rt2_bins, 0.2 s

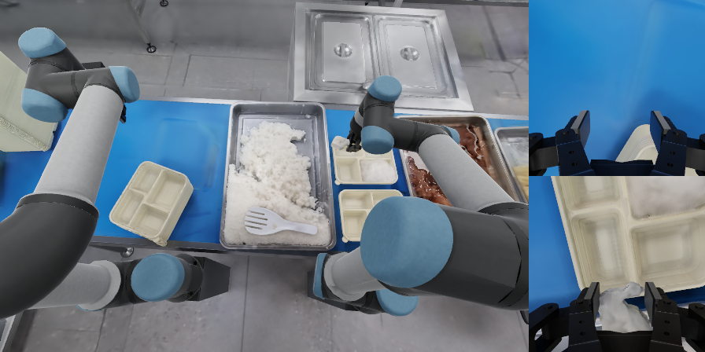R 481 -252 126, 1 0 -100, -99 11 -1, 39. L 453 540 242, 0 0 -100, 18 -98 0, 53. Camera 6 37 944, 37 1 -93, 6 -100 1

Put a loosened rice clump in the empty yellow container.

0 96 93 133 128 129 133 255 128 128 128 128 128 128 97
